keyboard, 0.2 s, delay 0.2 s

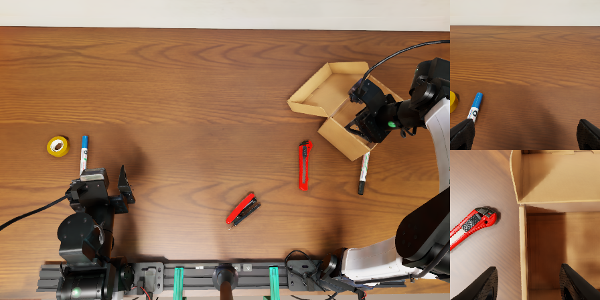R 345 645 299, -28 92 28, 70 0 71, 41. L -250 639 165, -13 30 95, 99 8 11, 72. Camera 788, 3 94 33, 100 -3 0

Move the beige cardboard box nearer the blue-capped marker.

R> a1 f20 s1 x5 L> a15 f6 w8 k7 l2 x28
